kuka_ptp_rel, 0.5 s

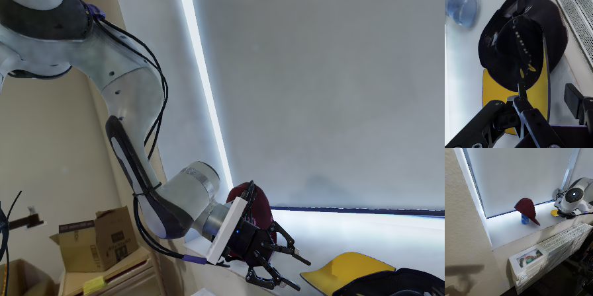R joints -22 20 7 -140 -100 132 36, 456 -257 75, 16 -78 -61, -56 43 -70, 46. Camera 40 -469 362, 79 61 1, 59 -76 -26

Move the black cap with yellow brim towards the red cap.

PTP_REL {A1 -0.56, A2 1.42, A3 -0.33, A4 1.13, A5 -1.10, A6 0.23, A7 0.52}
GRIP(44.1)
